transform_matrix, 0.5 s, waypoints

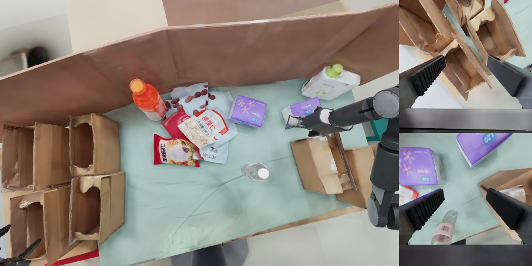R 521 -453 175, -1 3 -100, -55 -83 -1, 75. L 455 411 303, 27 -3 -96, -69 -71 -16, 75. Camera 526 -94 868, 11 -4 -99, -27 -96 0
right matrix: 0.832 -0.554 -0.011 0.521 -0.554 -0.832 0.025 -0.453 -0.023 -0.015 -1.000 0.175; gripper: 0.075
left matrix: 0.675 -0.689 0.265 0.455 -0.707 -0.706 -0.034 0.411 0.211 -0.165 -0.964 0.303; gripper: 0.075

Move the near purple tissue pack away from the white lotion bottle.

right matrix: 0.307 -0.952 0.004 0.577 -0.952 -0.307 0.011 -0.523 -0.009 -0.007 -1.000 0.138
